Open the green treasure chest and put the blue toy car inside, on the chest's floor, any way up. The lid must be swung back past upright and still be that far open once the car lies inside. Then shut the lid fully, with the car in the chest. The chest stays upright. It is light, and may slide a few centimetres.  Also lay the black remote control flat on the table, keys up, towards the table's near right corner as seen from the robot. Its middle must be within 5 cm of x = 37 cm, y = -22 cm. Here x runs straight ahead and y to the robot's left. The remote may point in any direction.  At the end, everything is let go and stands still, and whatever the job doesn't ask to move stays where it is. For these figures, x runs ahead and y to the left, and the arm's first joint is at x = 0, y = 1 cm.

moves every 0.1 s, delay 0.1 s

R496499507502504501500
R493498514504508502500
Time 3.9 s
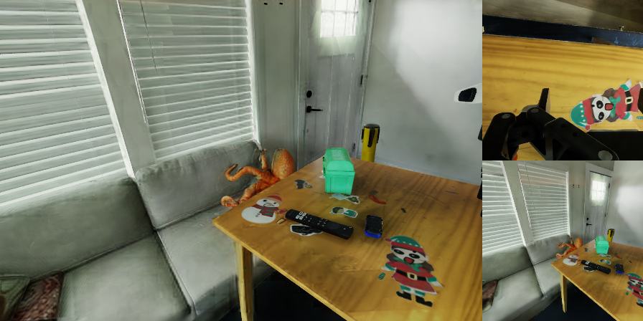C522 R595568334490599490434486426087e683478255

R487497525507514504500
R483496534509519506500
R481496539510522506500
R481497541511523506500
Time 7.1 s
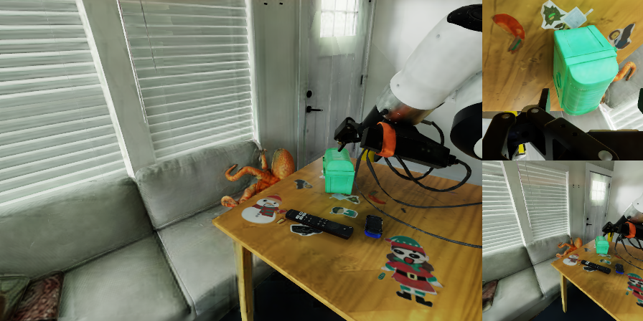C522 R565560391489578562407470521087e639471266

R497497505
R498497504
R498498503
R499499502
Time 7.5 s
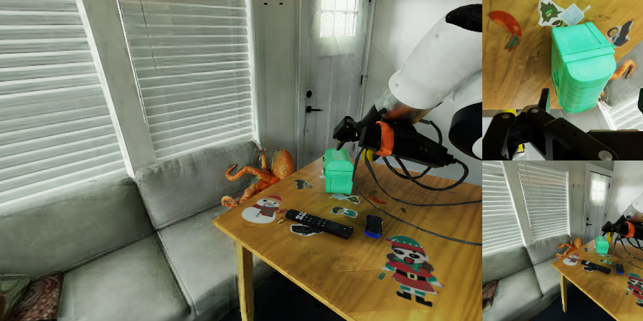C522 R564560392489577563407469521087e639471267

hold
hold
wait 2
R498509507503505500500
R496518514505509499500
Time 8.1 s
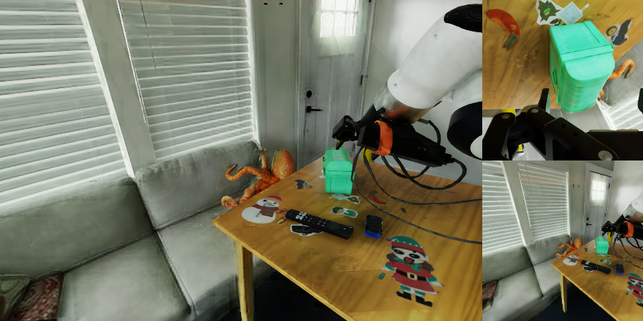C522 R564560393489577563407469522087e638471268

R496524520505509499500
R497524521503506499500
R498519521502504500500
R498514519
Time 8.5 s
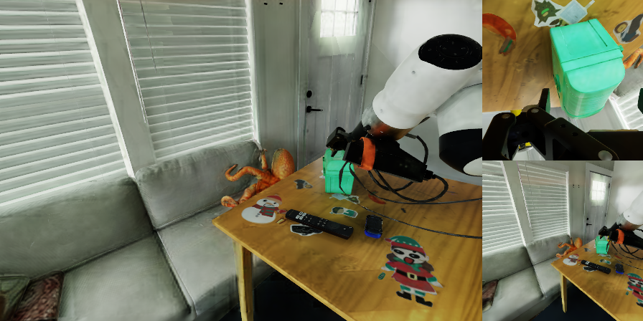C522 R563567397496574568409470527087e631472272

R497511515
R497507511
R498505508
R498504507
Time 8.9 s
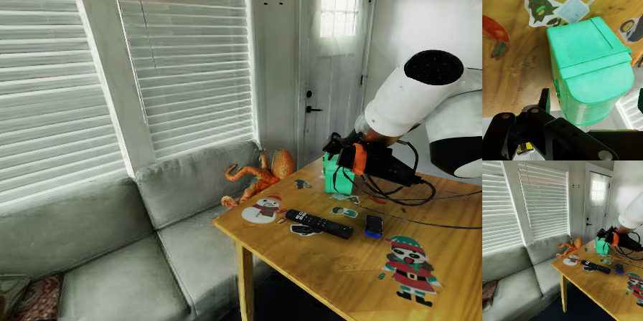C522 R563571401496573568409469528087e628473277

R499505507
R499505508
R500505508
R500503506
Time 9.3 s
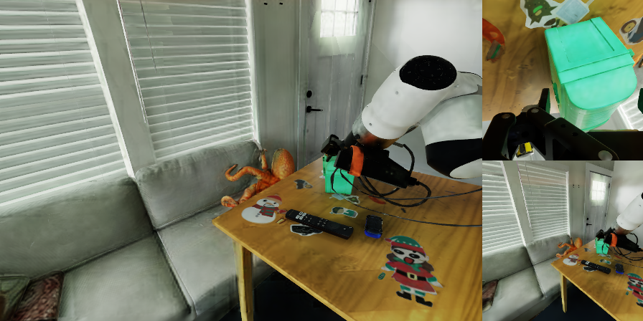C522 R562573403496573568409469528087e627473280

R500501504
R499500502
hold
hold
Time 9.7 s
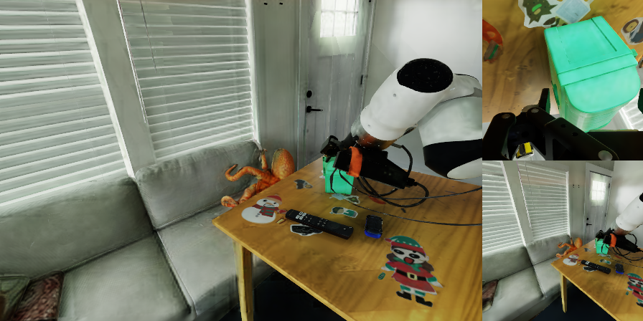C522 R562573404496573568409469528087e626474281

hold
hold
hold
R501499501501500500460
R501499500501500500460
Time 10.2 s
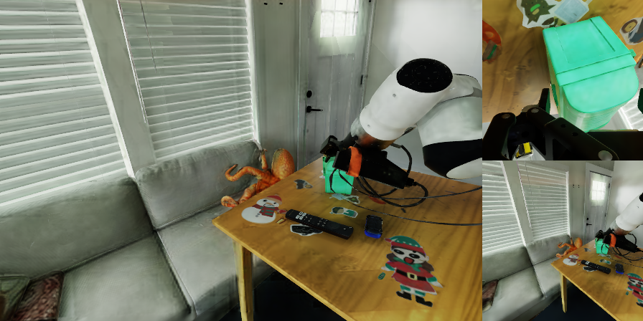C522 R562573404496573568409469528085e626474281

R501499500501500500460
R501500500501501499460
R502500500500501499460
R502500500500501499460
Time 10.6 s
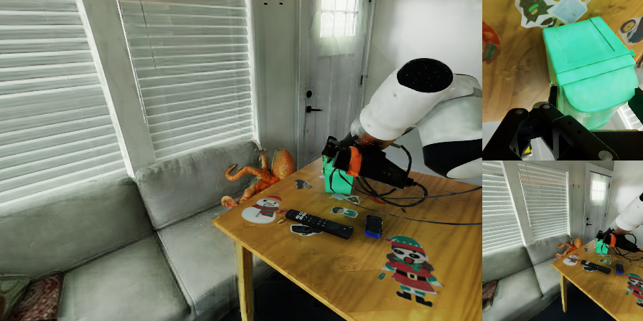C522 R562573404496573568409469528072e626474281

R502500500500501499460
hold
hold
hold
hold
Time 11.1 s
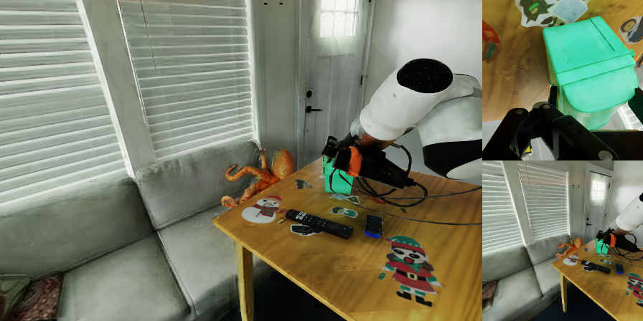C522 R562573404496573568409469528072e625474281

R500498500499500496490
R499495501498500493490
R496492501495500485490
R493489500492499480490
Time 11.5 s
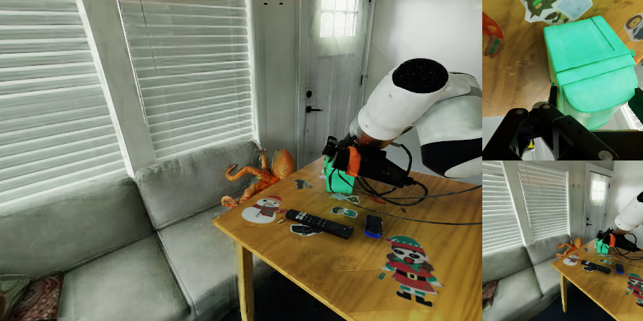C522 R563573405501573569408473530072e625474281

R490488500489498477490
R489488501488498476490
R489488502487498476490
R489488503488498475490
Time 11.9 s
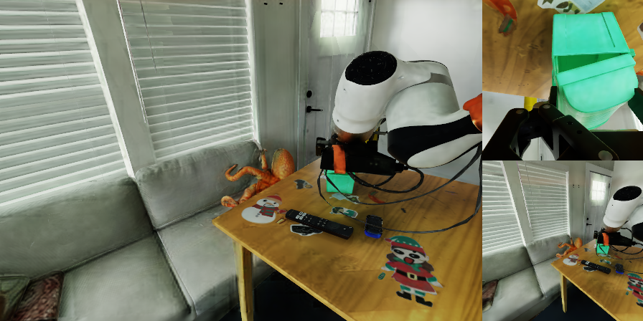C522 R562570405519575563405498532072e621476283

R488488505489498474490
R487489507490498473490
R485489508490498472490
R484489510490498472490
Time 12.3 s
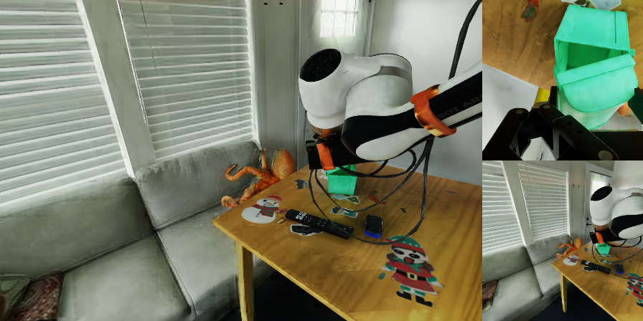C522 R560568404538574555408525531072e611481283

R484490510490498472490
R483491511490498472490
R483492511489498473490
R483493511489499473490
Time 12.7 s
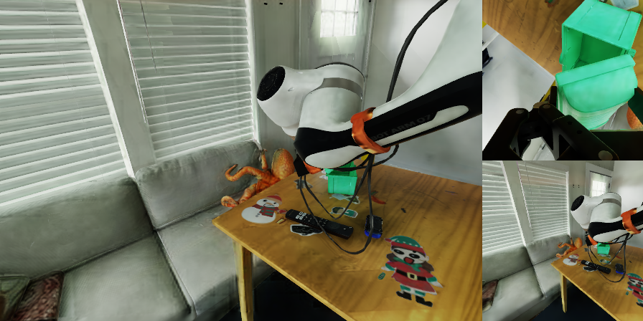C522 R557566405558564550419552527072e597493285

R483494512489499473490
R483495511489500475490
R484496510491500482490
R484496509491500484490
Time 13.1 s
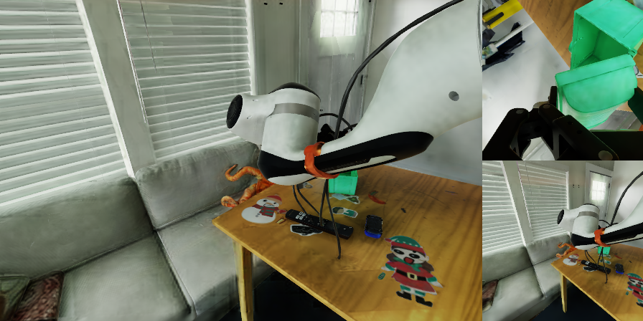C522 R555565406574549546437574523072e585507290

R484497508490500485490
R484497507491499487490
R484497507491499488490
R484497507492499489490
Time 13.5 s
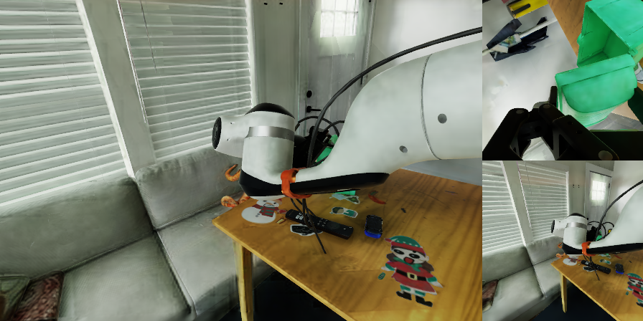C522 R553566407583537542452586519072e580520296

R486497506494499494490
R488497505496499498490
R490496504497499501490
R492496504497499503490
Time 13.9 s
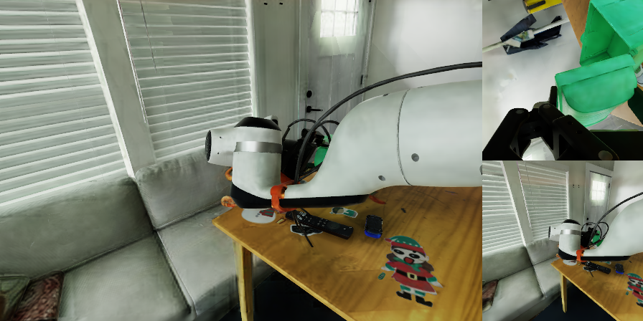C522 R551566408586530541461591516072e578529301

R494496503497499503490
R494496503497499503490
R495496503497499504490
R495496503497499504490
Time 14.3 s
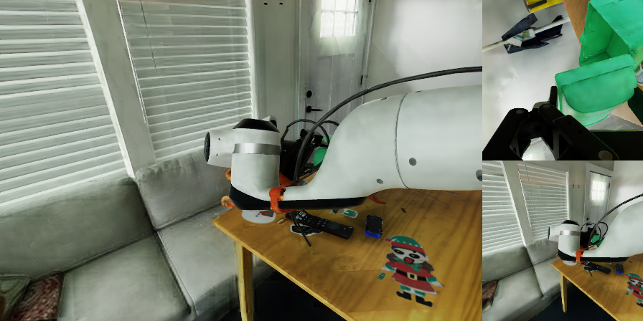C522 R550566408586530541461591515072e578530301

R495496503497499504490
R495496503497499504490
R495496503498499504490
R495496503498499504490
R495496503498499504490
R495496503498499504490
R495496503498499504515
R495496503498499504515
R495496503498499504515
R494493503498499504509
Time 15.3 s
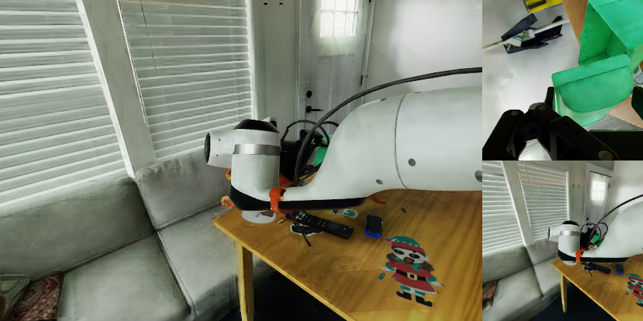C522 R551567408586530541461591515082e578530302

R494489503499499504500
R494489503499499504500
R496490501498499503500
R498492500
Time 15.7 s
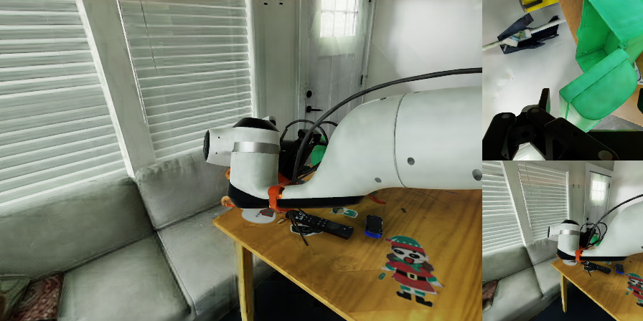C522 R549567409585532541459590514087e578530303

R500495498
R501497498
R502500498
R497503489501501503500
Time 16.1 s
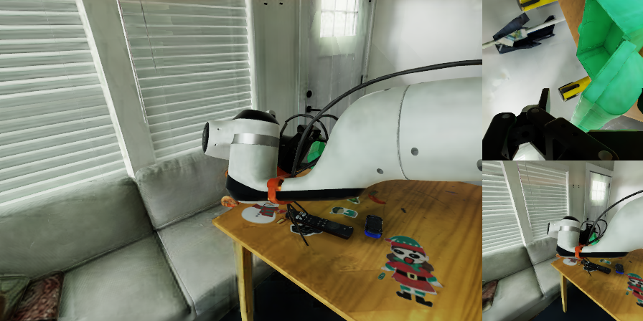C522 R549565409584534541457589513087e579529303

R493504480503501506500
R488504468505501511500
R484504459507501515500
R489490463504504520500
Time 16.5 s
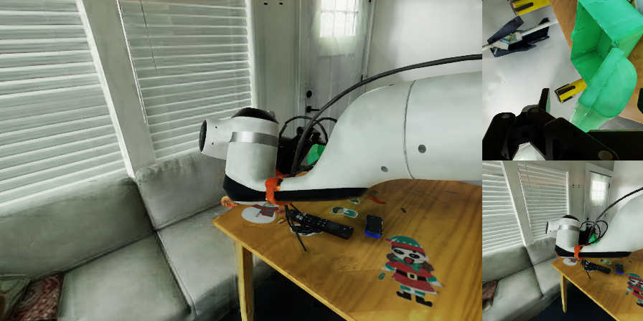C522 R546566405582539542452587514087e579526300

R496478469501508523500
R506473477498511526500
R512474481497512527500
R518489476496513527500
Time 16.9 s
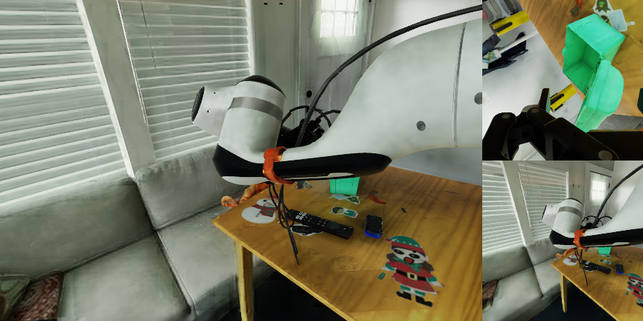C522 R542559396574555537436575517087e582516293

R519504469496513527500
R521520461496513526500
R523530456496514525500
R525536453495514525500
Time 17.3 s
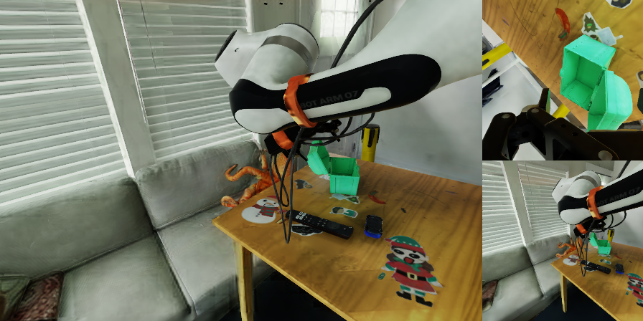C522 R546556390561575526421556522087e590501289

R527538451494514526500
R528538451494514527500
R528538449493514527500
R527539447492513528500
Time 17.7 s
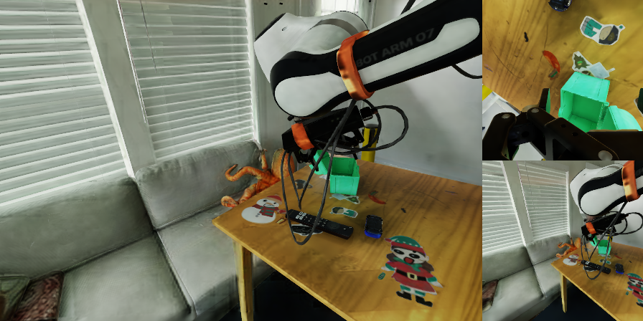C522 R551563380543588517412537531087e603487282

R524539448492512527500
R519534455492509521500
R516533459492507516500
R509529467493505512500
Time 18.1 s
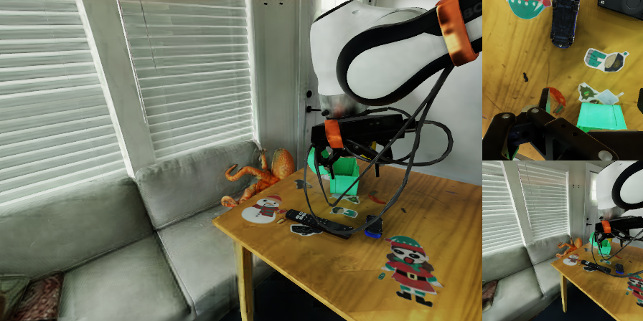C522 R558568371524596511410518540087e626474283

R505527470493504513500
R502523471494504514500e578504558
R502519474495504514500
R503516479497504511500
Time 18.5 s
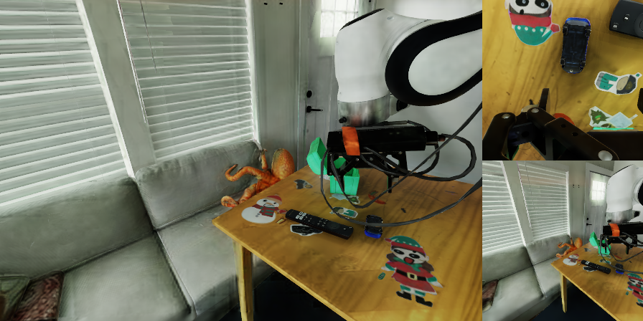C522 R561574365514599504410511543087e648471300

R504515481499503508500
R504515483500503506500
R504516484501503504500
R505517486501503504500
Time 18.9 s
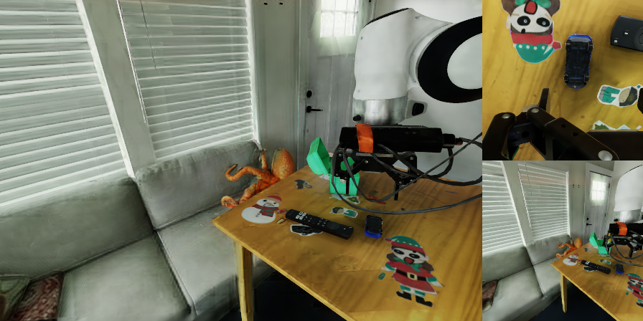C522 R562575361504600500411504545087e660473307

R506517487501503503500
R506516489501502502500
R505514491
R503512493
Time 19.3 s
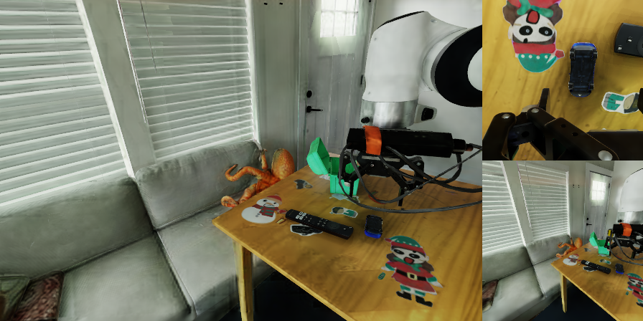C522 R562576359499600498412500547087e665474309

R502512494503501499500
R502512495503501498500
R502511496503501498500
R502507498
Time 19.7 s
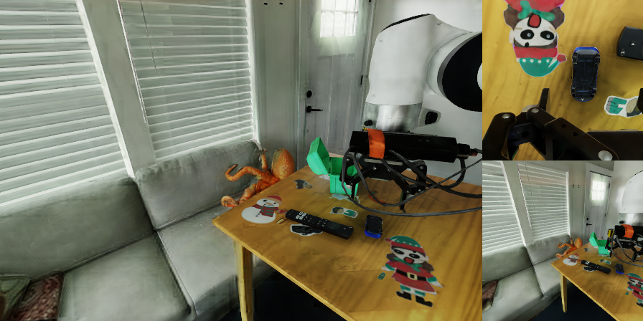C522 R563578357499600499412499548087e667475309

R501504501
R501501503
R501500504
R500499503
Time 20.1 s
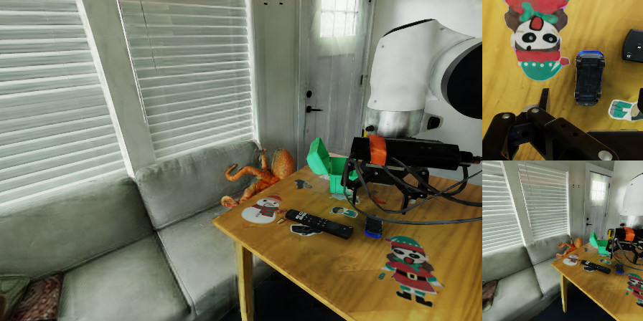C522 R563580357499600500412499548087e667475309

R500499502
hold
hold
R499499501
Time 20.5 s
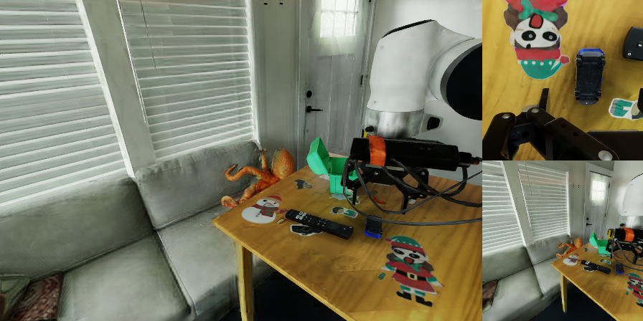C522 R563580357500600501412500548087e666475308

R499498501
hold
hold
hold
hold
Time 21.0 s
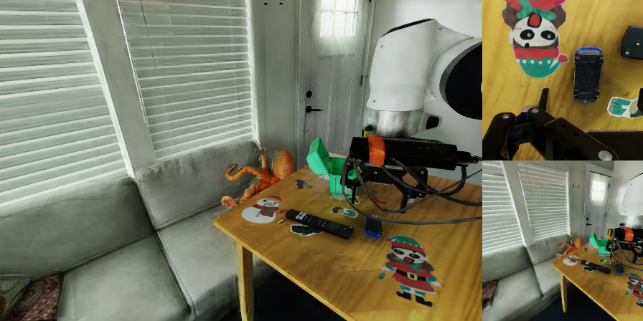C522 R563579357500600501413499549087e666474308

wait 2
R499507499499502500465
R498514498499504500465
R498514498499504500468
R497518497498504500479
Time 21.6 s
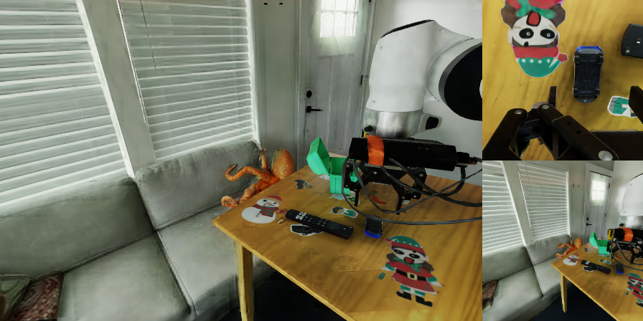C522 R563580358500600502413499549068e665474308

R496519495498503500489
R496520495498502501500
R497519495
R497516495498502501500
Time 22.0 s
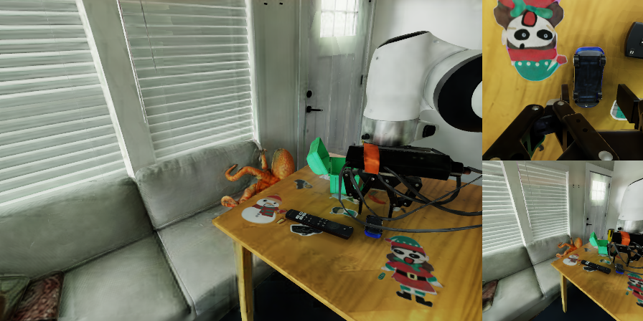C522 R563584358501600502414500551052e662474307

R497514495498502501500
R497514495498502501500
R497515494498501502500
R498514494497501502500
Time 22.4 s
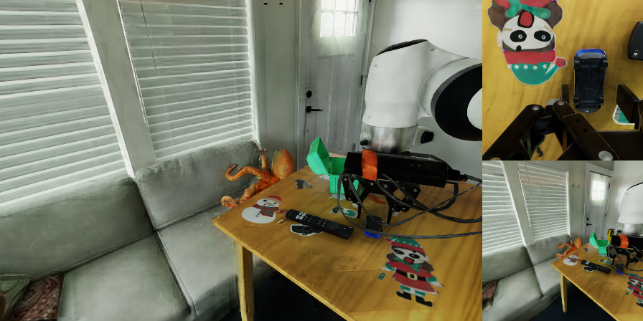C522 R563587358501600502414500551052e660473307

R498511494497501501500
R498508494497501501500
R497507494
R497506495
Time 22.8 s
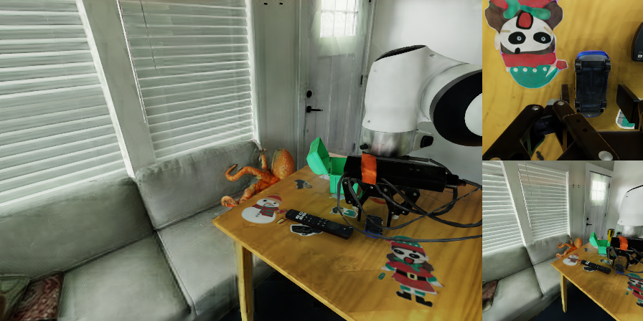C522 R563588358501600502414500552052e659473307

R497506495
R498505496
R499503497
R500502498
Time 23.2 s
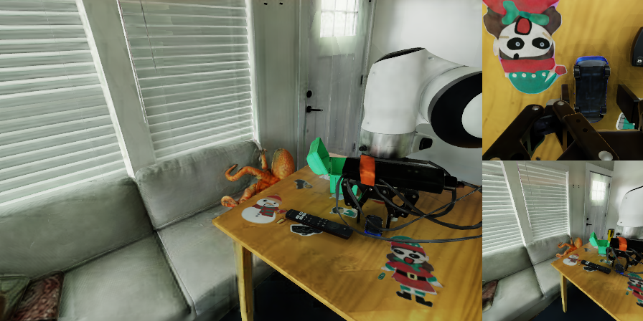C522 R562589357500600500415500553052e659473307

hold
hold
hold
hold
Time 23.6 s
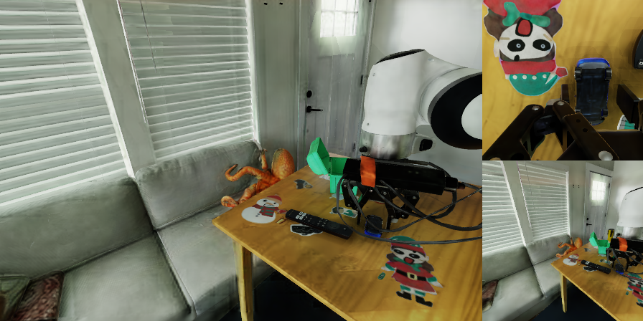C522 R562590357500600500415500552052e658473307

hold
R500500500500500500460
R500500500500500500460
R500500500500500500460
R500500500500500500462
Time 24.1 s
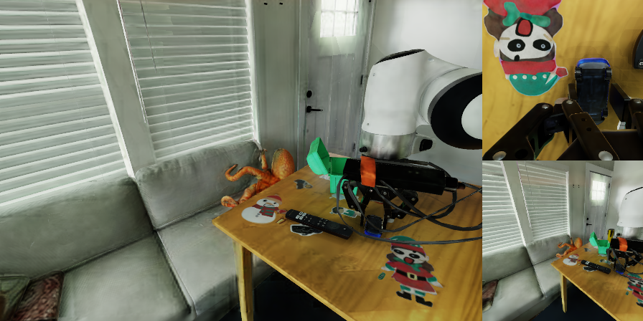C522 R562590357500600500415500552034e658473307

R500500500500500500470
R500500500500500500470
R500500500500500500470
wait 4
R500488501
R500477501
R503464519500498500490
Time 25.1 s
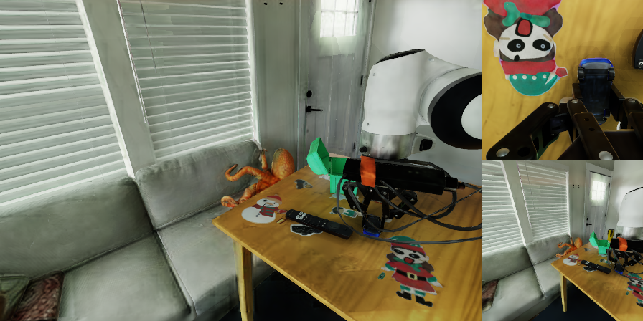C522 R562589357500600500415500552030e659473307

R506453536500496500490
R509453547500496500490
R511458550499496500490
R512465547499496499490
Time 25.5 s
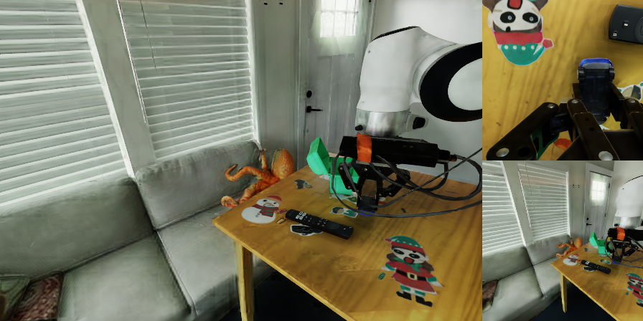C522 R562579366499600502413498549030e660474308

R508475532498497499490
R507478530498497498490
R506479533498496498490
R508478540499496497490
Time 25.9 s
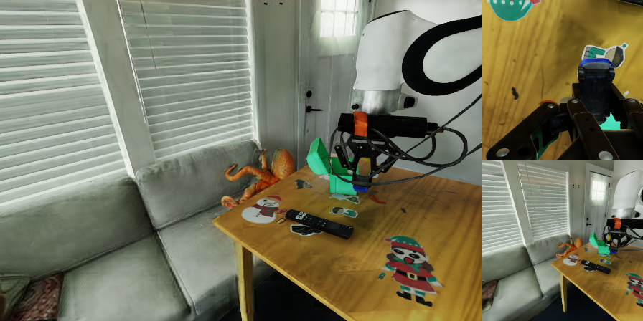C522 R564573378497600501411497546030e660474310

R508482532499497497490
R509483534499498497490
R510485536499497497490
R511486541498497497490
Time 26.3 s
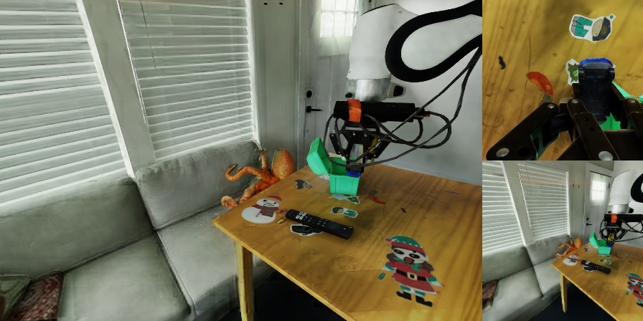C522 R564568389497600502409497542030e657476314

R511490533498497497490
R511494532497497497490
R511498529497497497490
R511500528497497497490e501517528
